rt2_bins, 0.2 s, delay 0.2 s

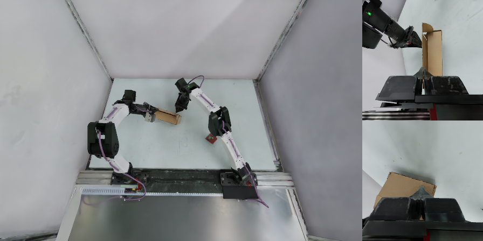R 426 45 72, 19 32 -93, -27 -90 -36, 0. L 377 164 152, 19 -86 -48, -67 24 -70, 1. Camera -179 2 985, 50 2 -87, 1 -100 -1

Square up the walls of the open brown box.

0 148 118 143 129 98 120 255 123 130 124 127 127 127 255
